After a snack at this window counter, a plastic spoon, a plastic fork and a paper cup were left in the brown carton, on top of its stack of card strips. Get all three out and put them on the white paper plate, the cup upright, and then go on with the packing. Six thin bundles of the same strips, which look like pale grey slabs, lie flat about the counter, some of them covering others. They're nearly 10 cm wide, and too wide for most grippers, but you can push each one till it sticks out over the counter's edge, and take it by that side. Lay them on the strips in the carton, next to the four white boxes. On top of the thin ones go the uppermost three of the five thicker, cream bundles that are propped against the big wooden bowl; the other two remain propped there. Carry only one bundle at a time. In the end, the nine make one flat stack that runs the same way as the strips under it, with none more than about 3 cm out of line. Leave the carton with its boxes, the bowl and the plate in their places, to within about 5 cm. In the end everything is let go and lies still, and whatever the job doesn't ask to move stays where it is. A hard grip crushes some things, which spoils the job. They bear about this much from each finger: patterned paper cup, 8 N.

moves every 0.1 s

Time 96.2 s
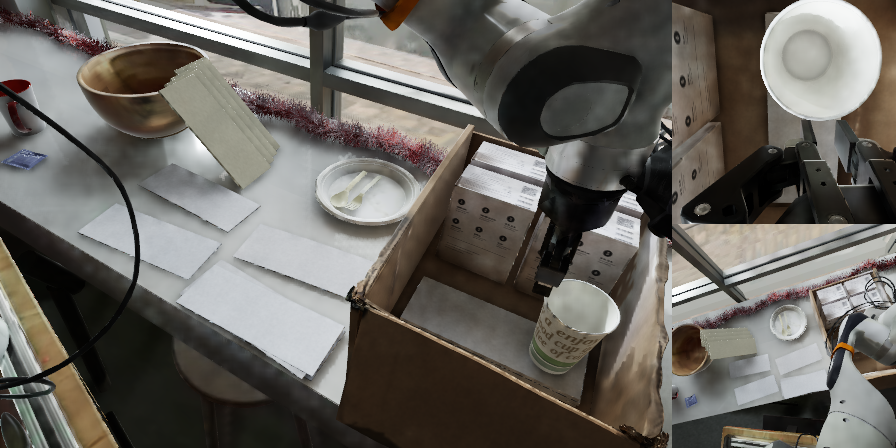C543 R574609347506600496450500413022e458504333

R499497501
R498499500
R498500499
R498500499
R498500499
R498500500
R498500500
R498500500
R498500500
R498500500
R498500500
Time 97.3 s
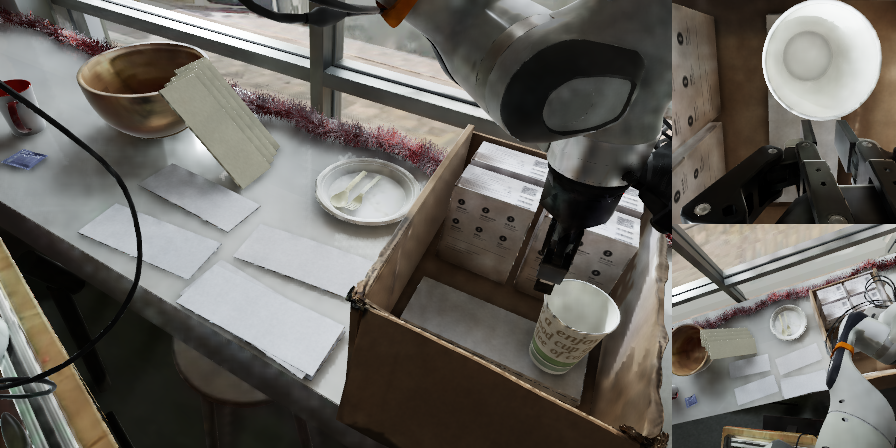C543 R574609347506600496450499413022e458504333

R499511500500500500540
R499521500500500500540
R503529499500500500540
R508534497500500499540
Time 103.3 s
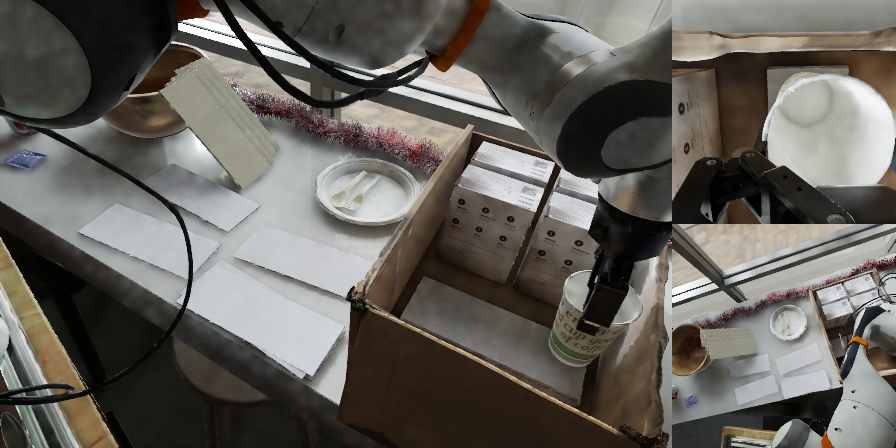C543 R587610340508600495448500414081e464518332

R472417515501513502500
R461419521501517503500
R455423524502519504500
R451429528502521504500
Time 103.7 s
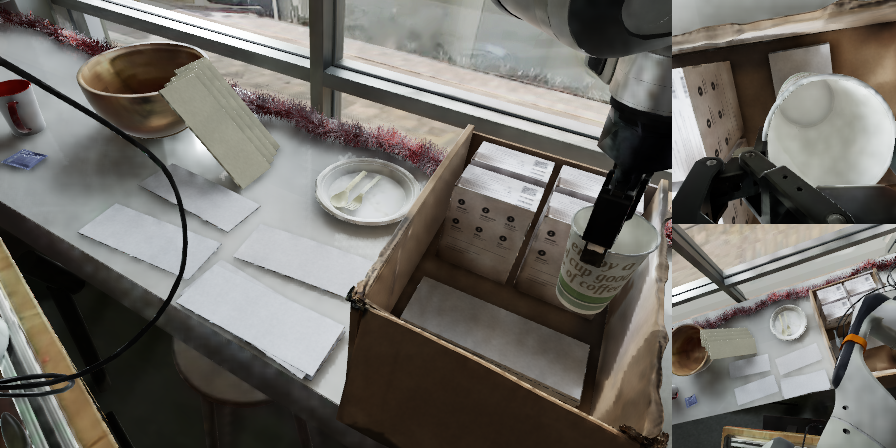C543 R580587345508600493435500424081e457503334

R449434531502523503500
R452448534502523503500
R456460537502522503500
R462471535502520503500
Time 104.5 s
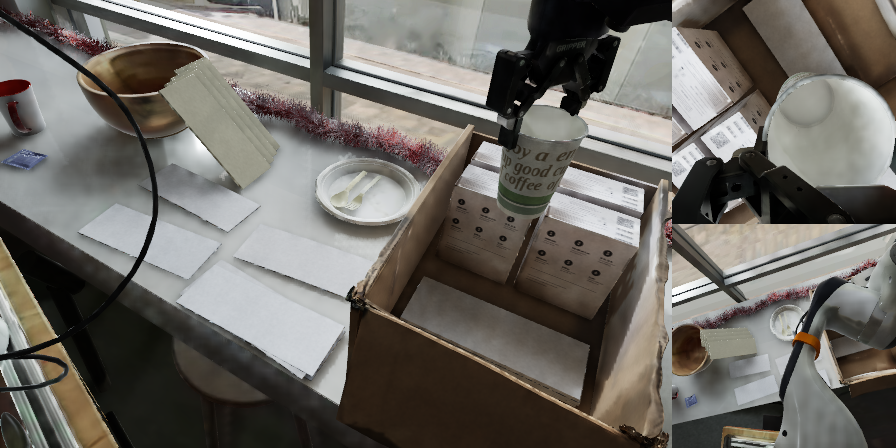C543 R562569365504600492409500459081e444487341

R473495542502519502500
R475496542502518502500
R475497544502518502500
R475497545502519502500
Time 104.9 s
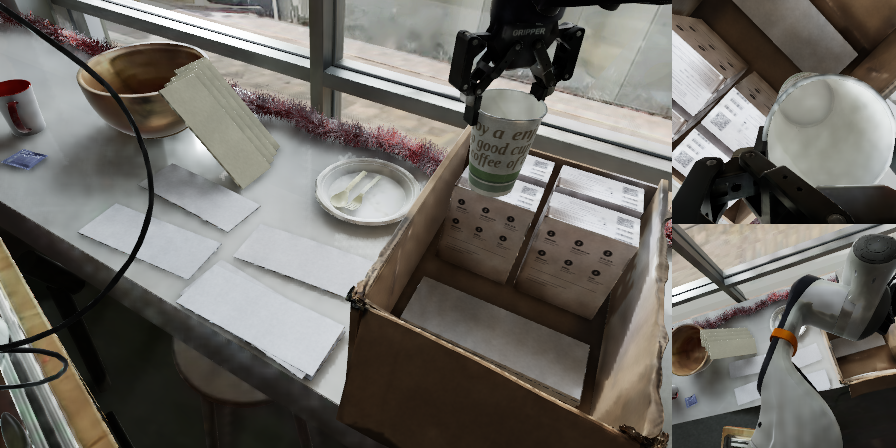C543 R556570378503600491403501477081e441485345

R476496543502518502500
R475496544502518502500
R475496544502519502500
R475495542502518502500
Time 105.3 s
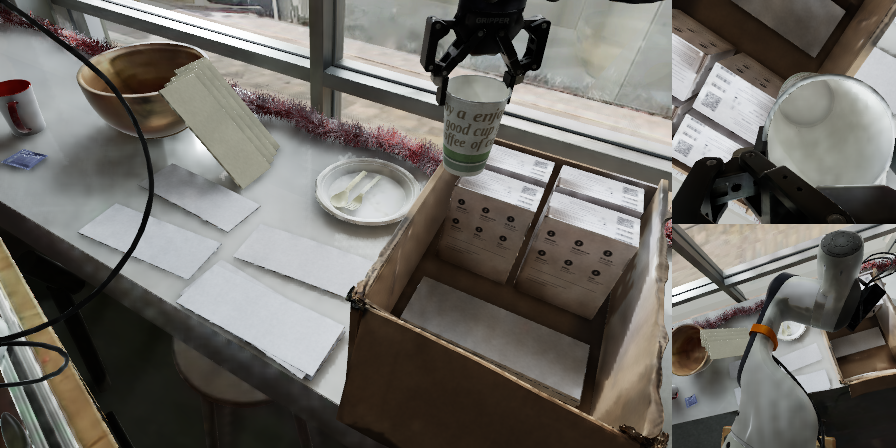C543 R550571391502600491400501496081e440485349

R475495543502518502500
R475496544502519502500
R476496543502518502500
R476497544502518502500
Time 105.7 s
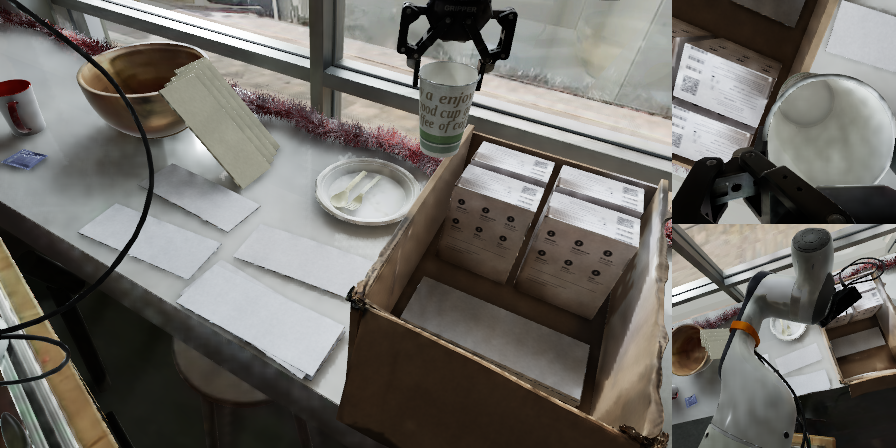C543 R544572403501600492401502515081e438485353

R477498544501519503500
R478499543501518503500
R481505544501517503500
R484510545502517502500
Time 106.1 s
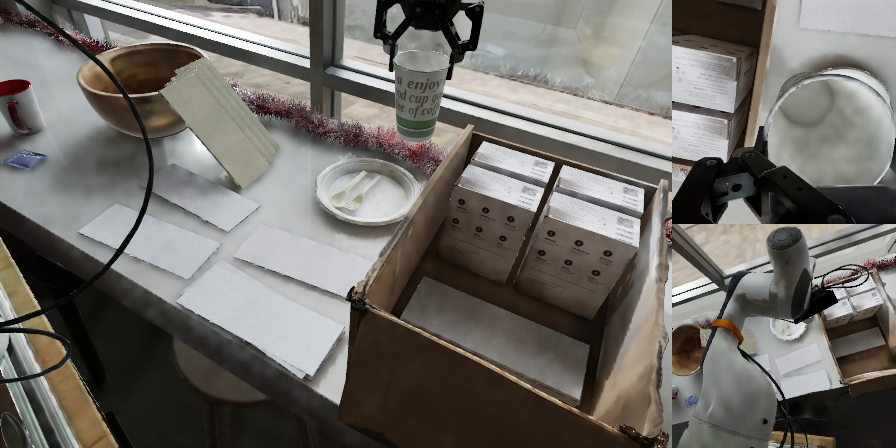C543 R537573415499600492406502534081e437486357

R485515546502517502500
R492511536502512502500
R498519533502509501500
R503526532502508501500
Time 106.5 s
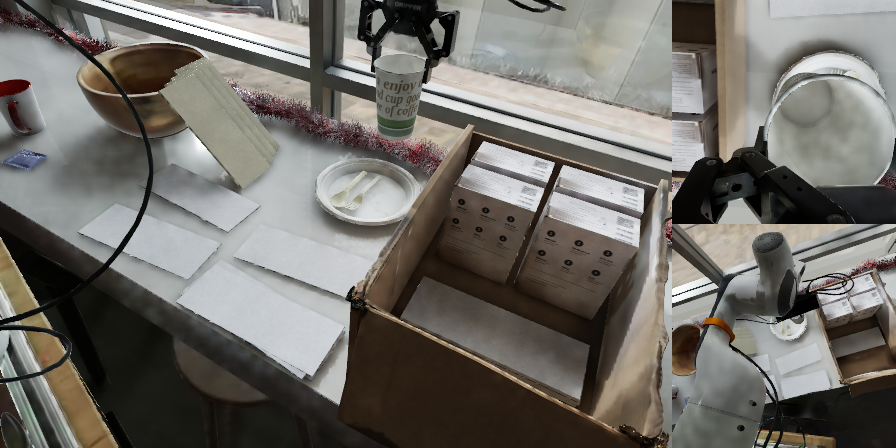C543 R531579423497600491411501546080e437488361

R504534533503508501500
R505528530503506501500
R507532527503503501500
R509534524503502500500
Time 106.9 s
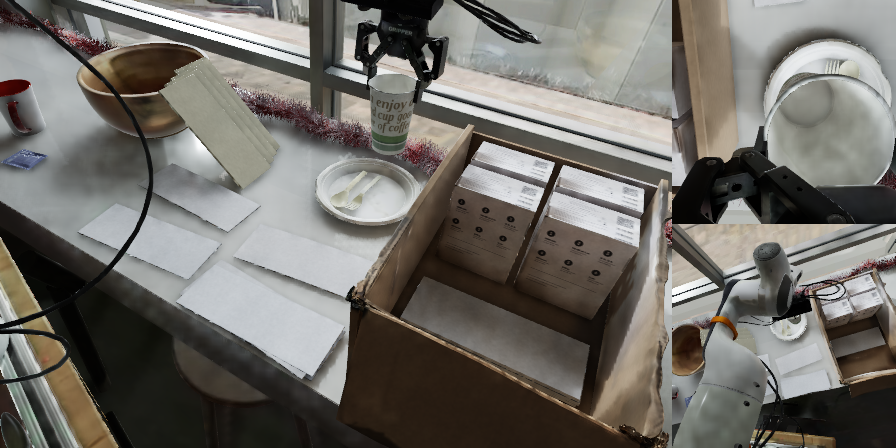C543 R531590428496600491414501551080e440492364

R510539523503501500500
R509532520
R509534520
R509535520
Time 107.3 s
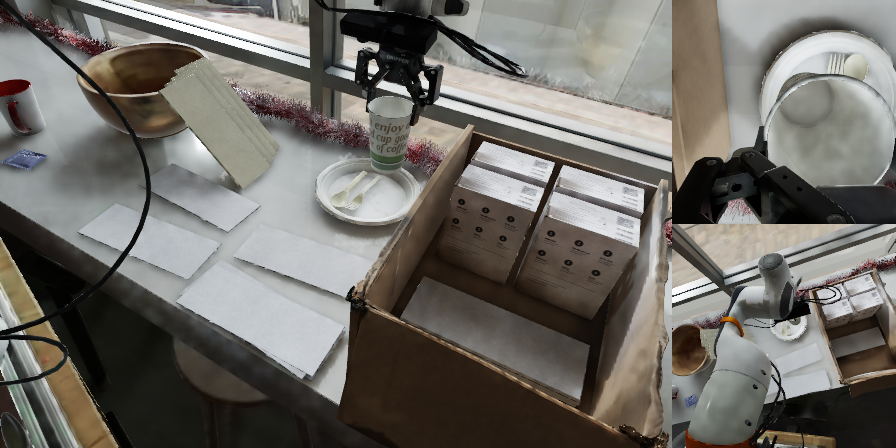C543 R531601430496600492414501552080e442497366

R510540521
R510532519
R510535519
R510533518
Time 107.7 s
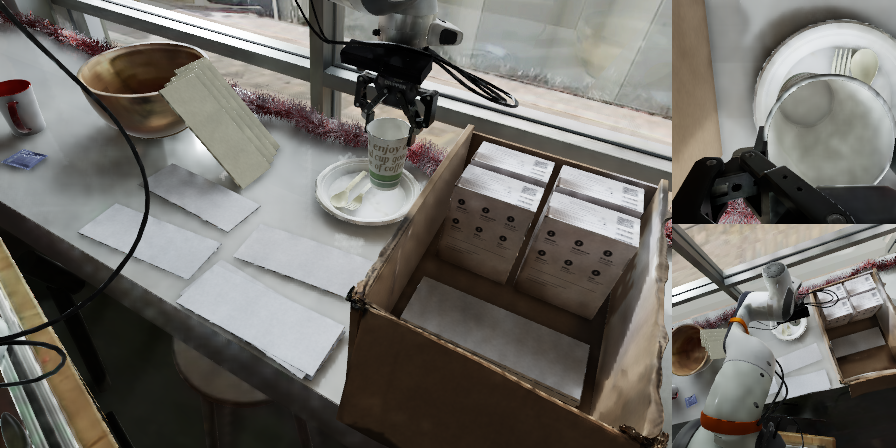C543 R532613432496600492414500552080e445503369

R510529517
R509527516
R509523515
R509519514
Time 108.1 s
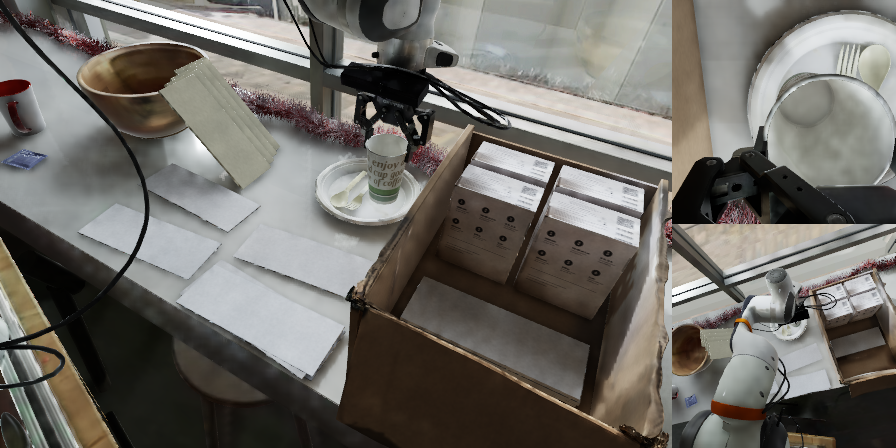C543 R532622433495600492414500552080e447507371

R508514513
R508511513
R508509512
R508509512
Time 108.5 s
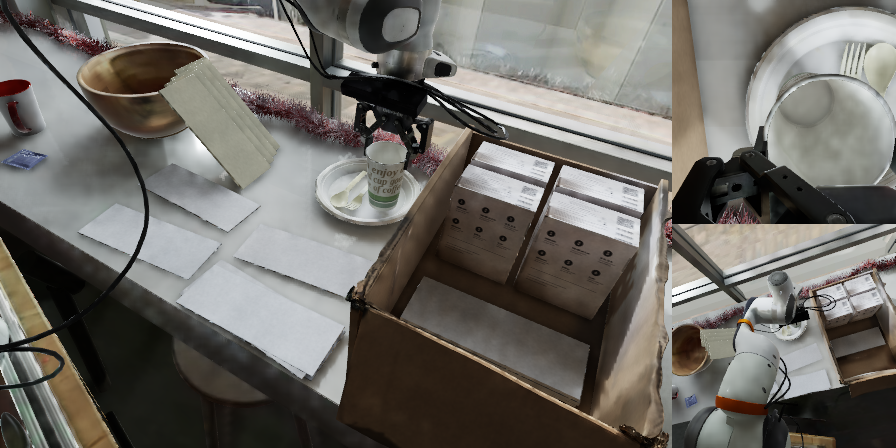C543 R532625433495600492414500552080e448510371

R507507512
R507508512
R507508512
R507508512
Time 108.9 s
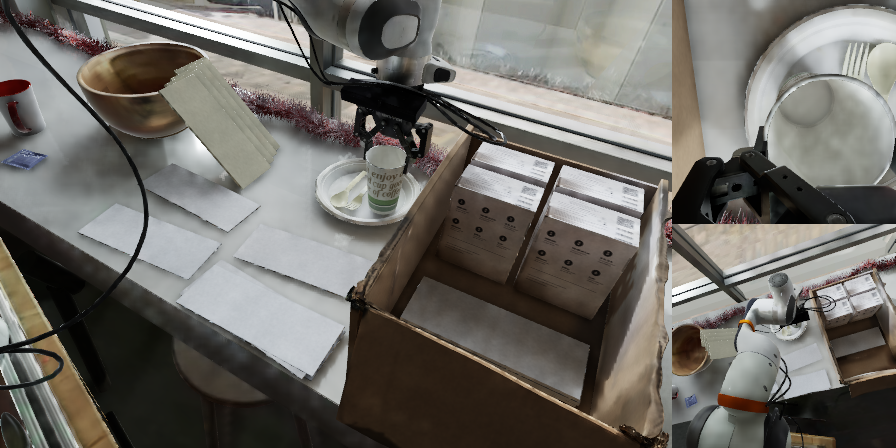C543 R532628433495600493414500552080e449511371

R507506512
R507504512
R507502512
R507502512
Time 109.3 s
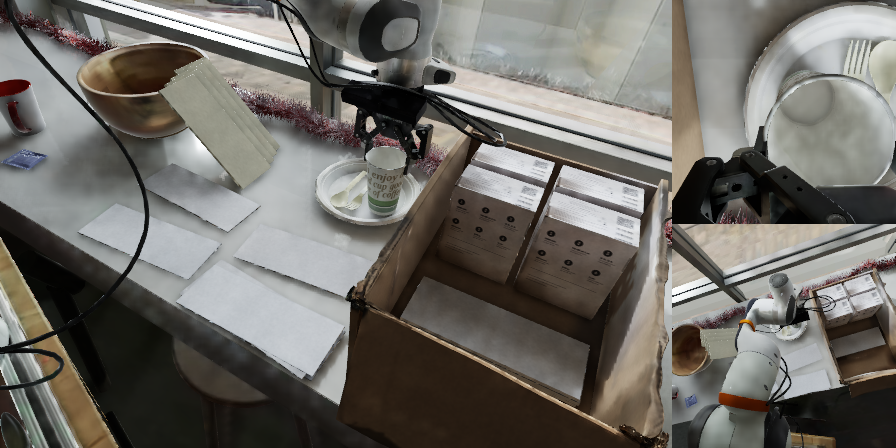C543 R533628434496600493414500552080e449512372

R506503511
R504503508
R502502504
hold
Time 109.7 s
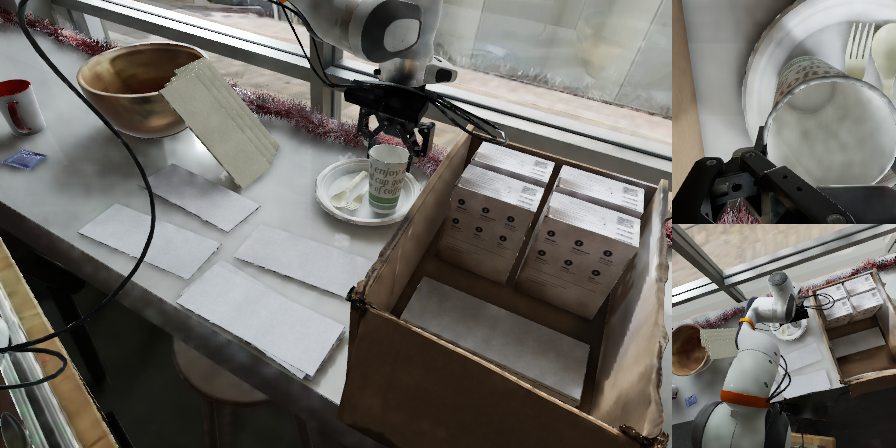C543 R534629436497600494414500552080e449514373

hold
R498499498
R497498498
R498498498
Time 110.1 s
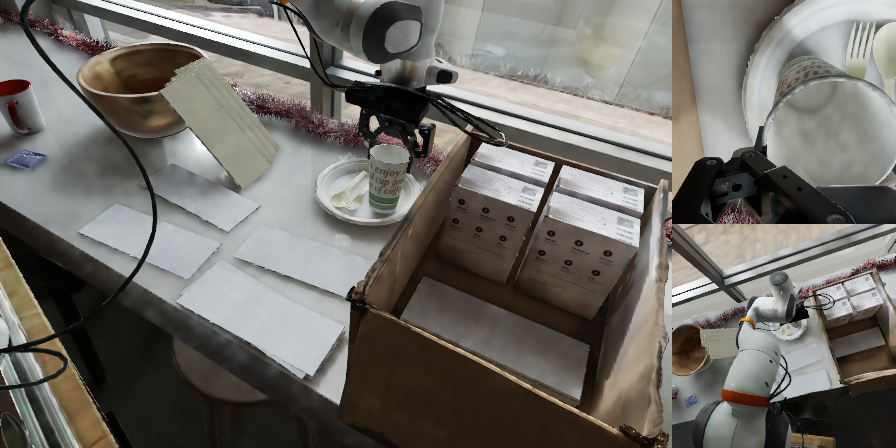C543 R534629436496600494415500552080e450515373

R498498499
R499498499
R499498500
R499498500
R499498500
R499498500500500500507
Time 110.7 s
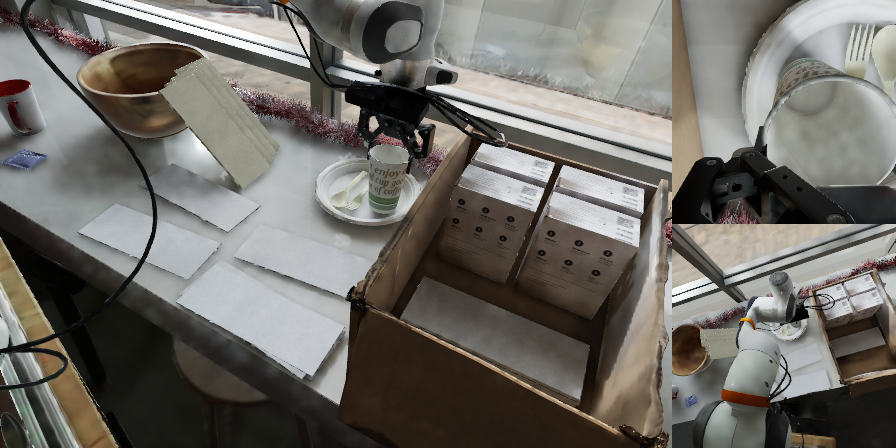C543 R534629436496600494415500552081e450515373

R499498500500500500507
R499498500500500500506
R500498500
R500498499
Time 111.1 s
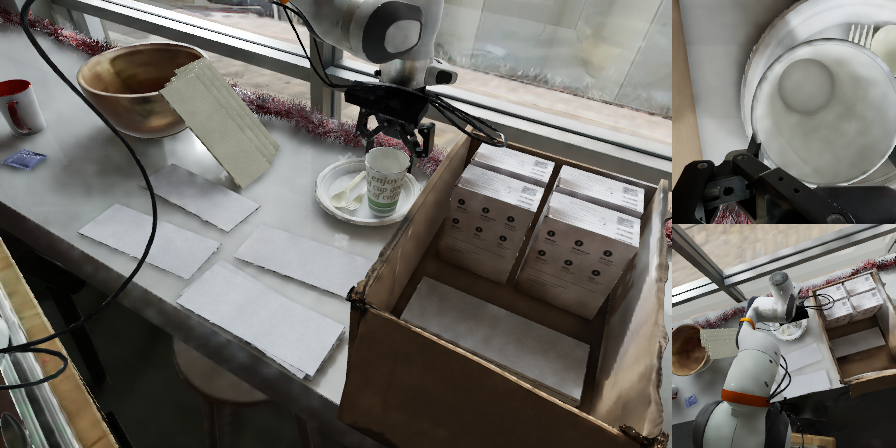C543 R534629436496600494415500552088e450515373

R500498499
R500498499
R500498499
R500498499
R500498499
R500483499
R500469499
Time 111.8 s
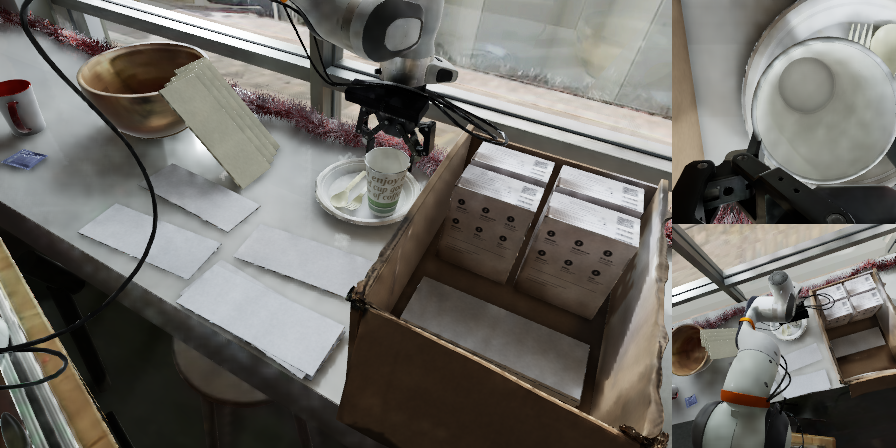C543 R534628436496600494415500552088e449514373

R496458495500502500500
R493454491500505500500
R482468479500513500500
R472485467499520500500
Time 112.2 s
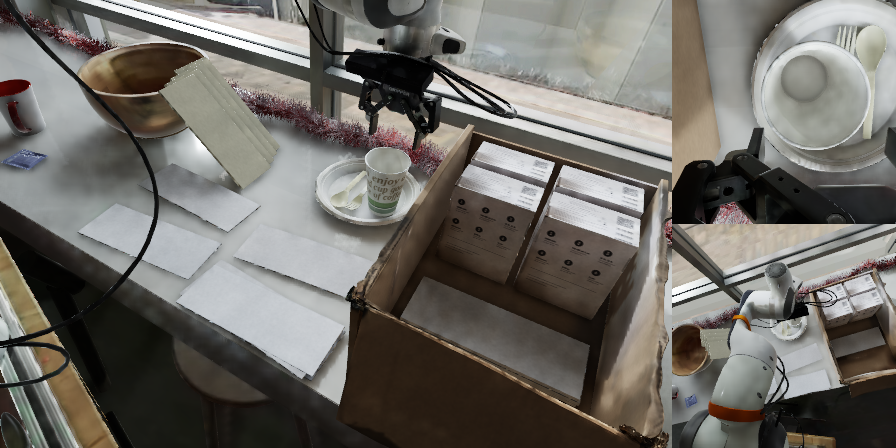C543 R534615434496600495418500557088e446506370

R473498469499518500500
R471506467499520499500
R469509467500522497500
R474508474500519497500
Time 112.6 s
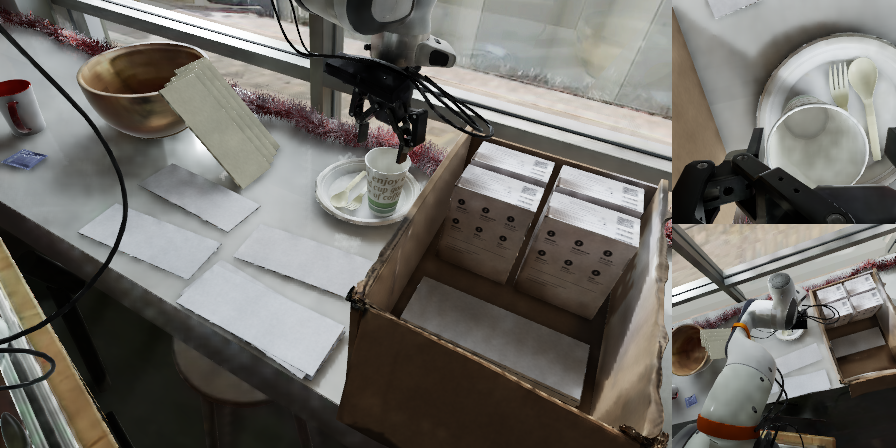C543 R527617425494600494430500571088e443498367

R472506471500520497500
R470505469500523496500
R475504475501519496500
R472504472501520496500
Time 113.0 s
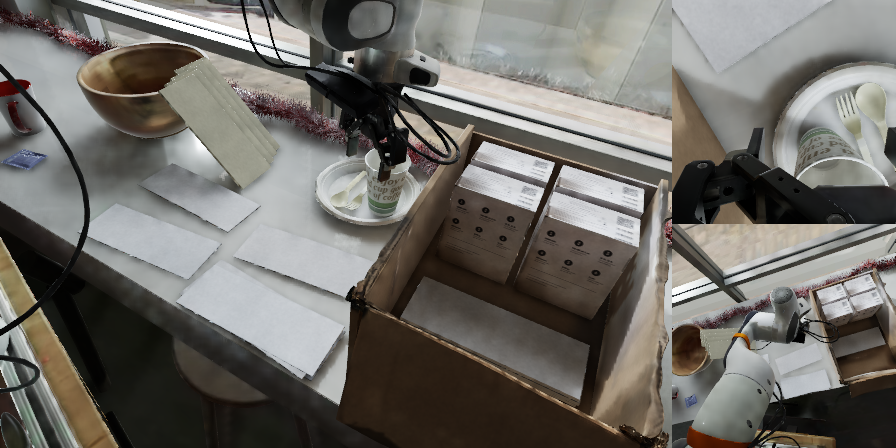C543 R520619416494600494445502583088e439492364

R470505470501522496500
R475503476500518497500
R473504473500520497500
R471504471501522496500
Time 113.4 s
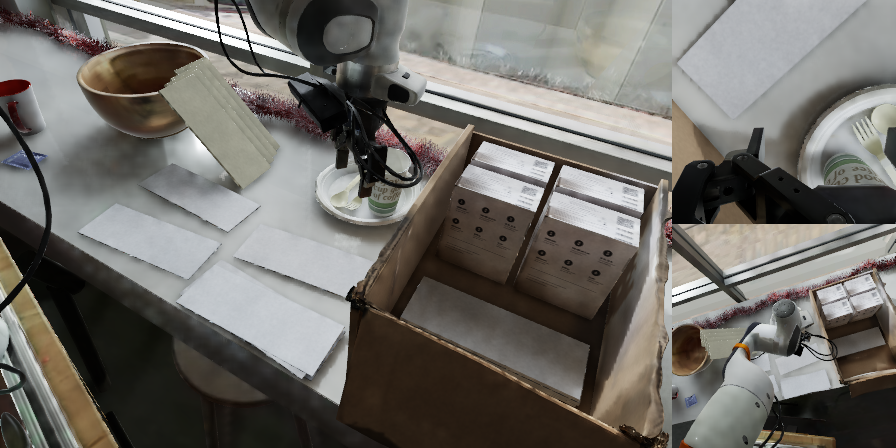C543 R514621408494600494461503592088e435487362

R476503477501519496500
R473504474501520496500
R471504472501522496500
R476503478501518496500
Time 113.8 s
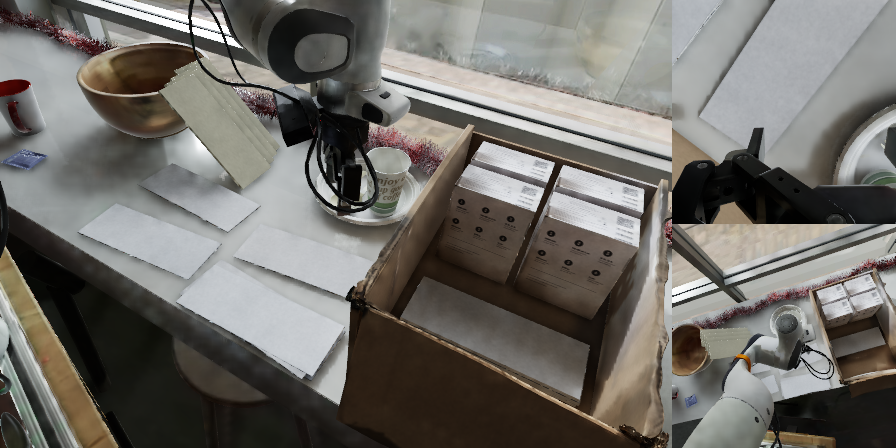C543 R507623399494600495480504598088e431482359

R474503475500520496500
R472503473500522496500
R477502479501518496500
R475502476501519496500
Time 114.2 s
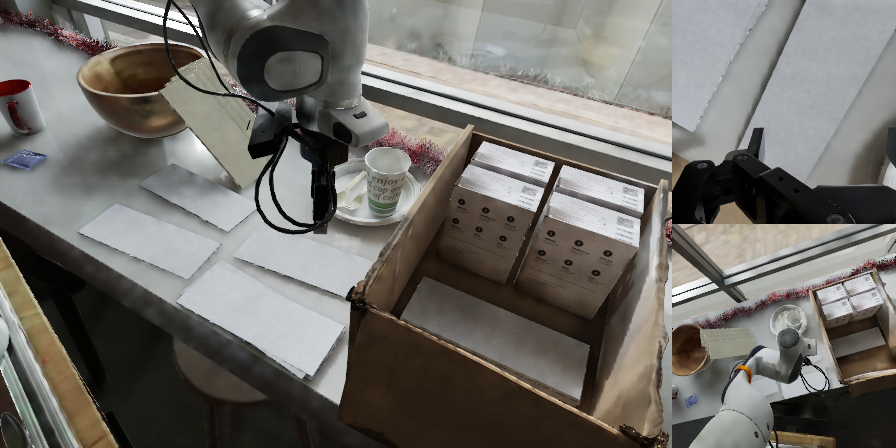C543 R501625391494600494499506600087e428479357

R473503473501522496500
R478501479501518496500
R475502477501520496500
R473502474501522496500
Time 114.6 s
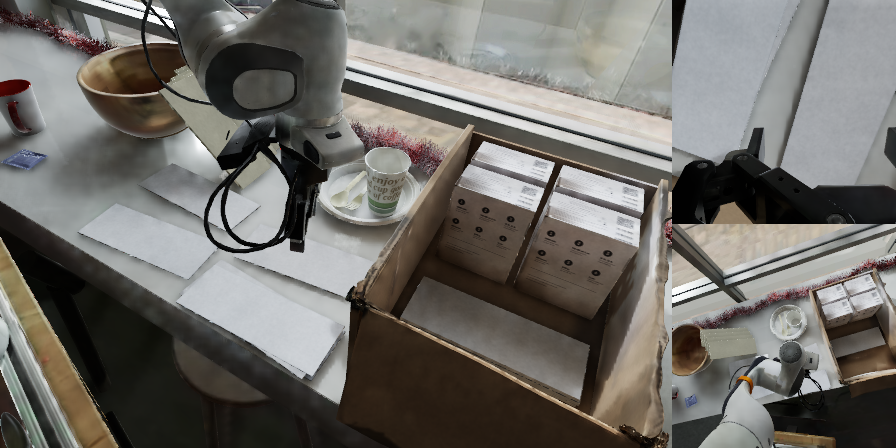C543 R494627383495600495519506598087e425476354

R478501480501518496500
R476504477501519496500
R475507476501521496500
R479506480501518496500
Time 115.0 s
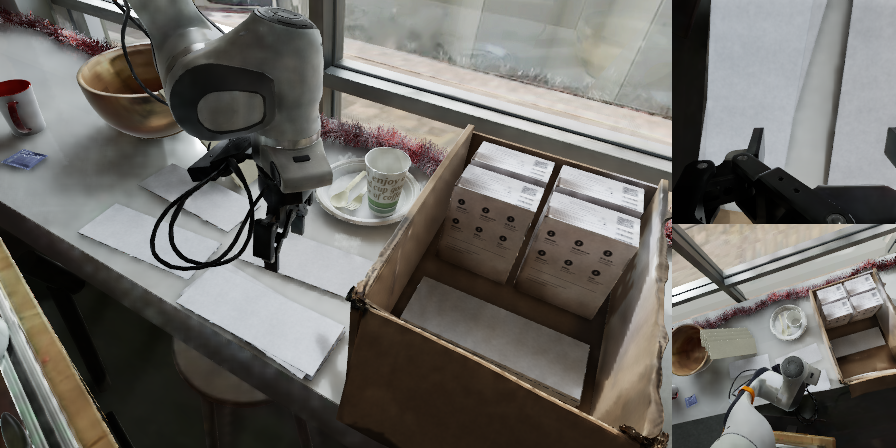C543 R487629374495600495537507593087e423475352

R483514485501514496500
R488518492501511496500
R492521495501508497500
R496518498501506497500
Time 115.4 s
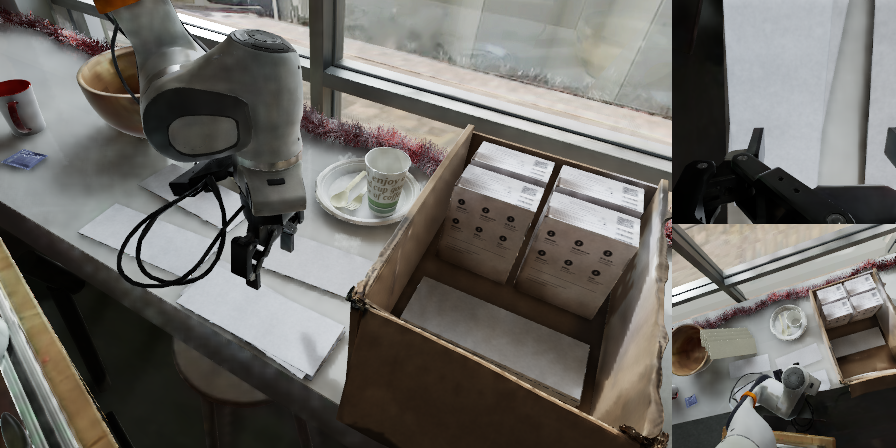C543 R483633370496600496547506588087e423475352

R500520501500504498500
R502520503500502498500
R503520503
R505518504
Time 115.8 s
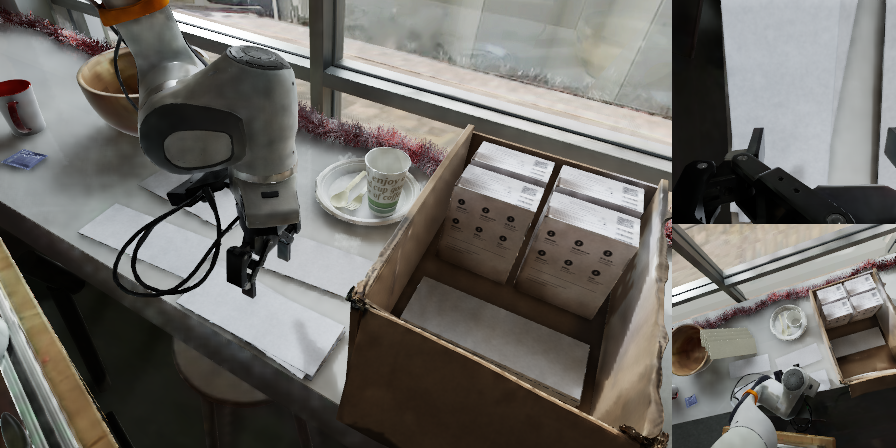C543 R481637369495600495549506587087e425477354

R506517504
R507516504
R508516505
R508516505
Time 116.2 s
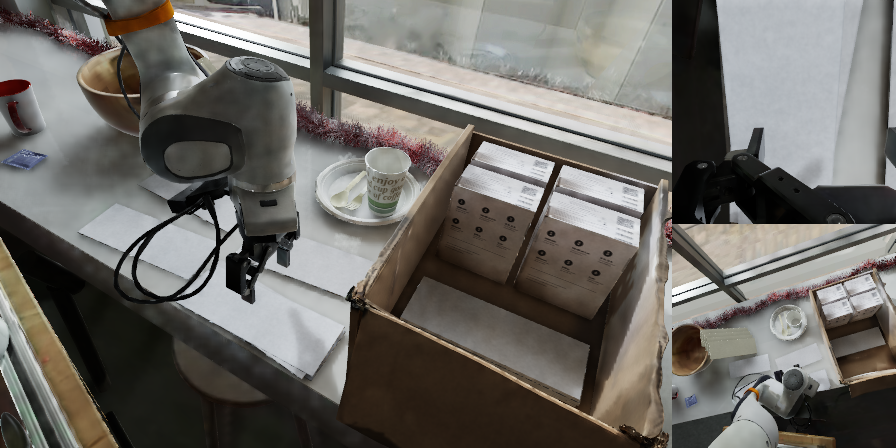C543 R481641369496600495549506587087e428479356

R508513505
R508510504
R508507504
R508506504
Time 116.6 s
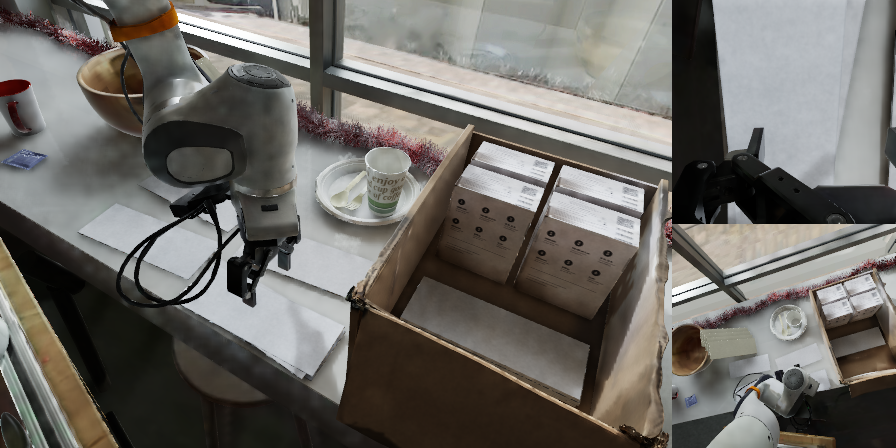C543 R481642369495600495549507587087e429480357

R507505505
R507505505
R505505504
R504504502
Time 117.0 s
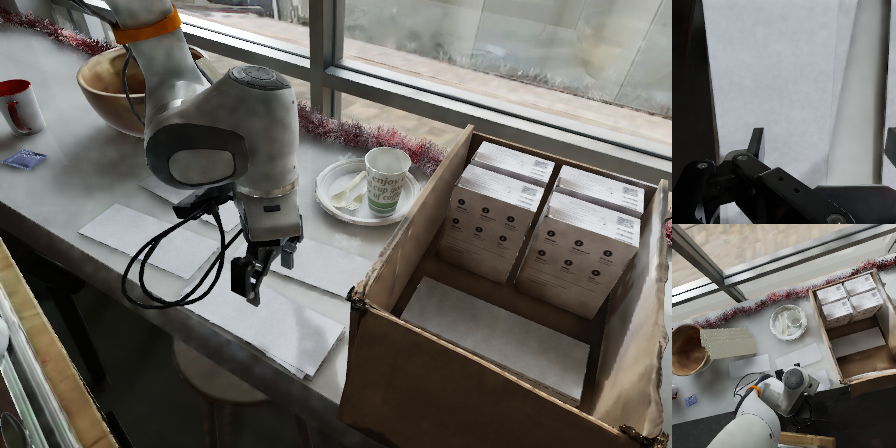C543 R483643370497600496549505587087e430481357

R502503501
hold
hold
hold
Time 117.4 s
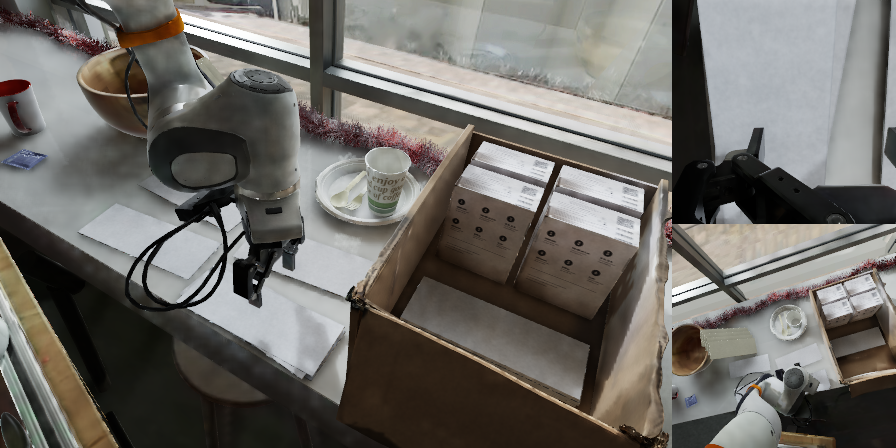C543 R483644370497600496549505587087e431482357

hold
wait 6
R499498500500500500460
R499498500500500500460
R499498500500500500460
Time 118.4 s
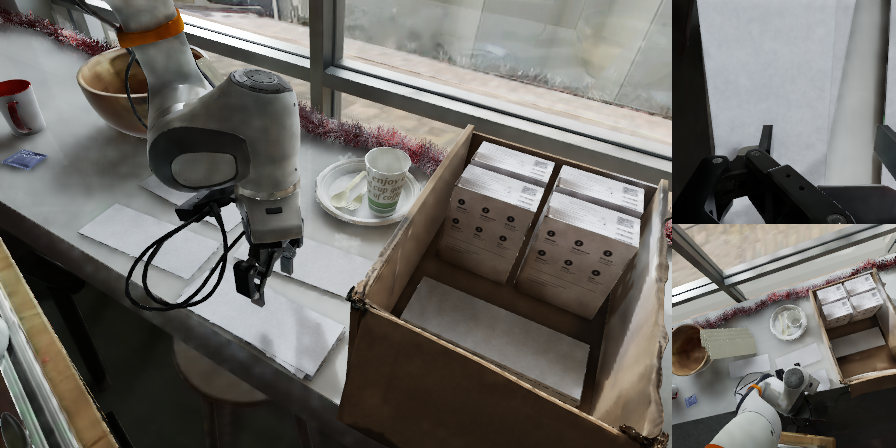C543 R483644370497600496549505587071e431482357

R499498500500500500464
R499498500500500500473
R499498500500500500482
R499498500500500500491
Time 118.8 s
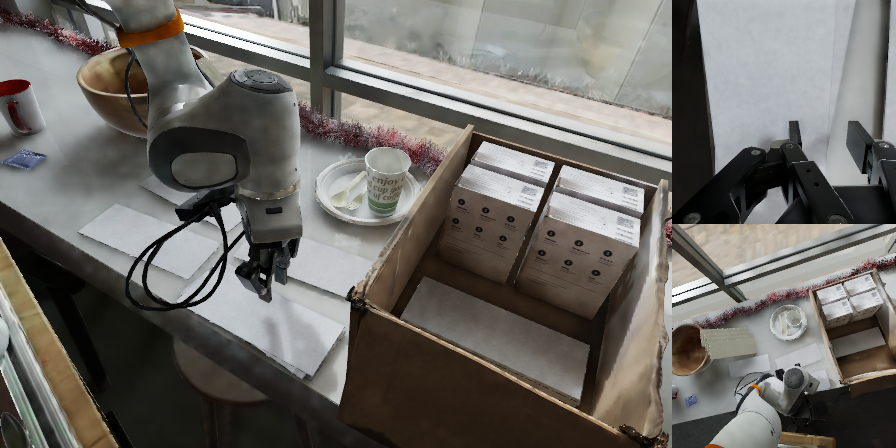C543 R483644371497600496549505587039e431482357

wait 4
R498500499
R498500499
hold
R499505499
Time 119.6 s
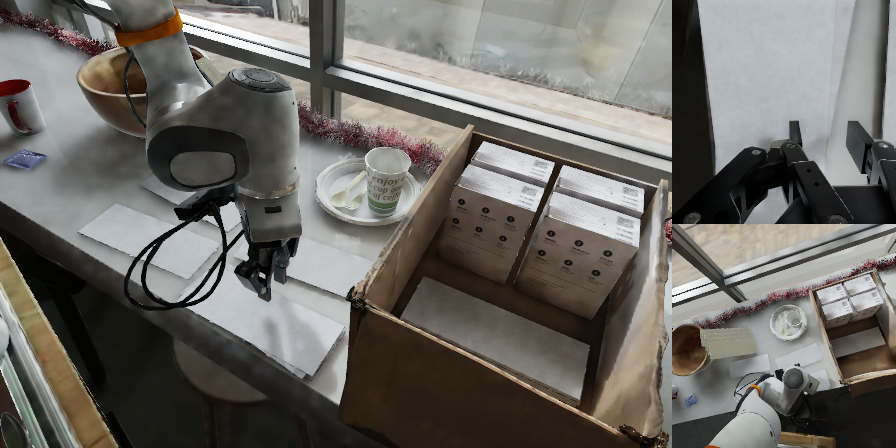C543 R483644371497600496549505587039e431481357

R500510499
R501512499
R501515499
R502516500
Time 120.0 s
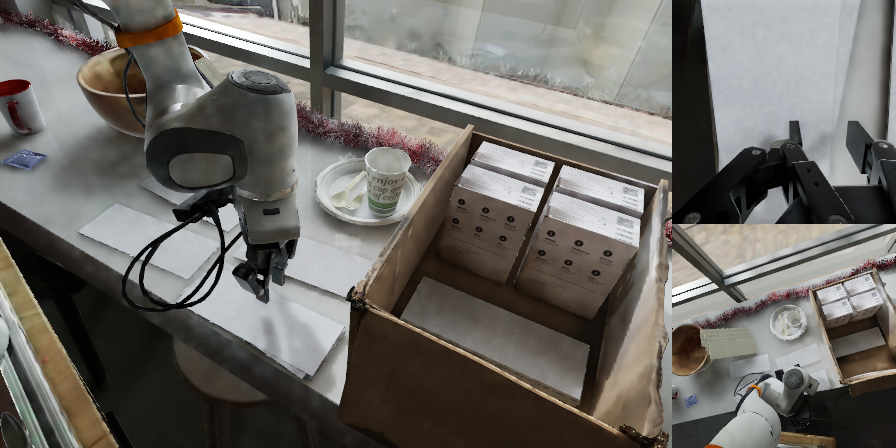C543 R482644370497600496549505587039e431482357

R503516500
R504514501
R505512501
R506510501
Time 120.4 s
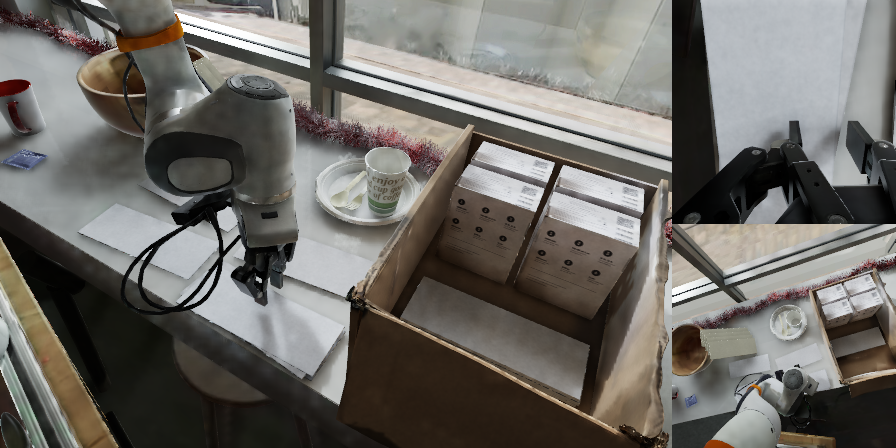C543 R481646370497600495549506587039e432482358

R506510501
R505509499
R504508497
R502506496
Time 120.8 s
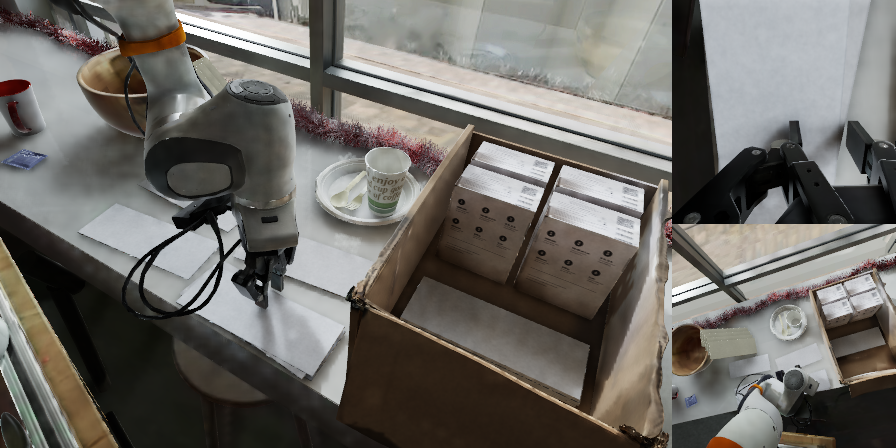C543 R482647369497600496549505587039e433483358

R501503496
R500502496
R499501496
R497501495
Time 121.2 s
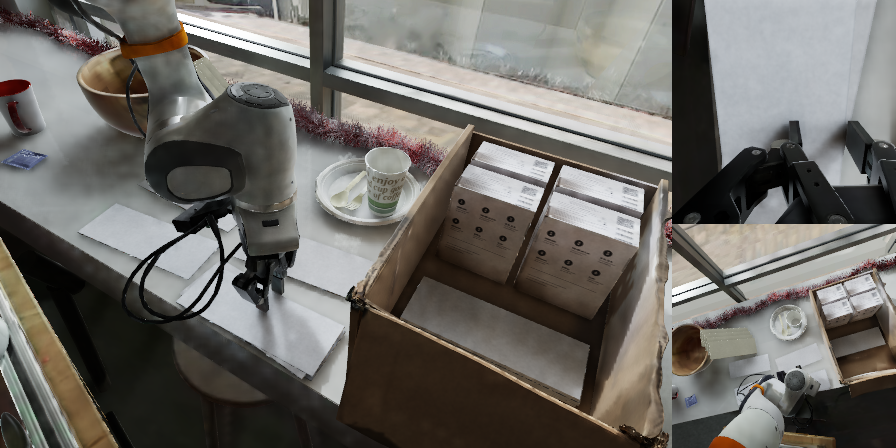C543 R482647368497600496549505587039e433483357

R496501494
R494500492
R493500491
R491499488
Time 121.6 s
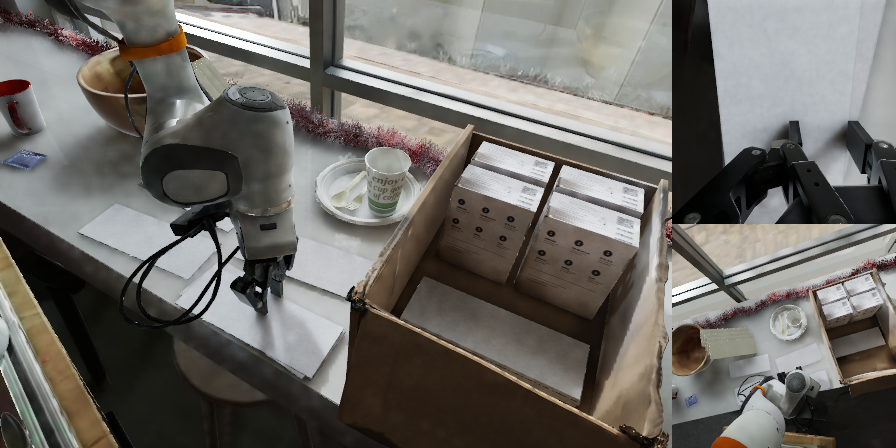C543 R482648367498600496549505587039e434483357

R490499487
R490498487
R490498488
R489498487
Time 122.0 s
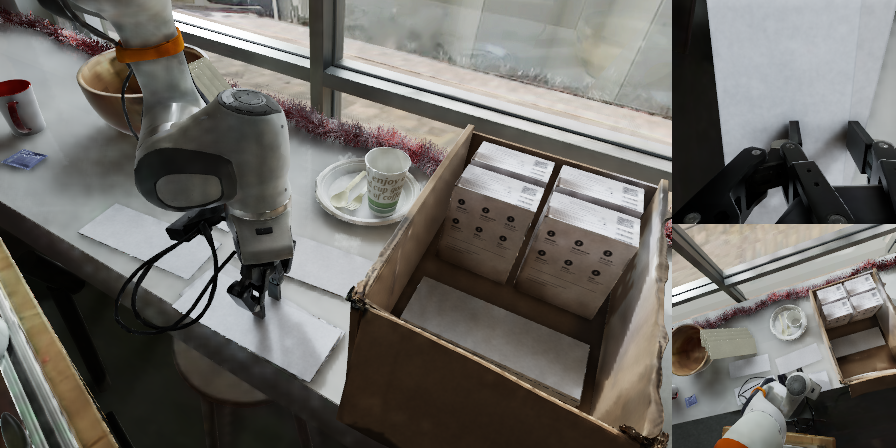C543 R481648365498600496549504587039e434483356

R489499486
R489499487
R489499488
R489499488
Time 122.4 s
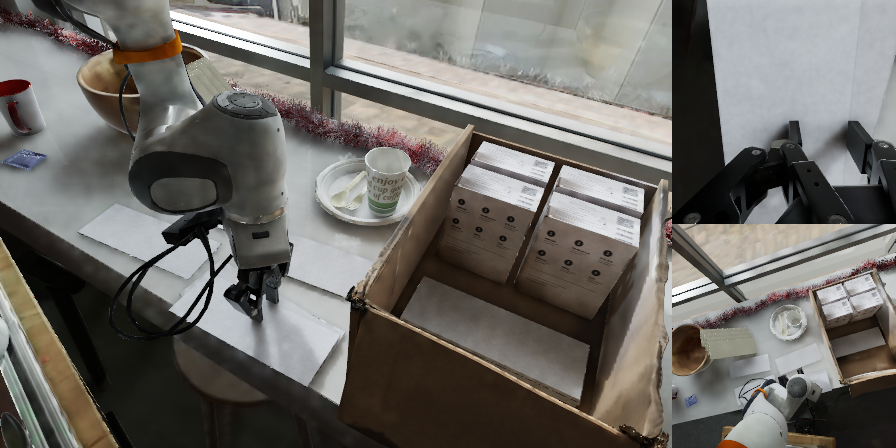C543 R480648363498600496549504587039e434483355

R490499490
R491499491
R491499492
R491499492
